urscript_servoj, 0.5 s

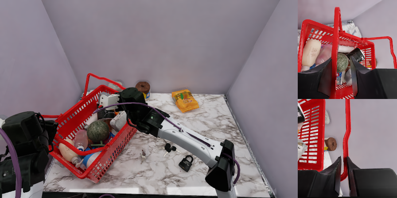R joints 57 117 119 -14 27 -65, 406 134 364, 85 50 -20, 33 -20 92, 12. L joints 17 46 74 -52 -20 -54, 221 407 361, 71 59 -39, 66 -38 65, 32. Camera -79 30 826, 70 1 -72, 2 -100 1
servoj([1.0012, 2.0443, 2.0771, -0.2387, 0.4664, -1.1392]) # right
rq_move(225) # right
servoj([0.3017, 0.8104, 1.2940, -0.9069, -0.3525, -0.9493]) # left
rq_move(175) # left

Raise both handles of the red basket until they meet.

servoj([1.1316, 1.9843, 1.8676, 0.0717, 0.5747, -1.4979]) # right
rq_move(234) # right
rq_move(176) # left
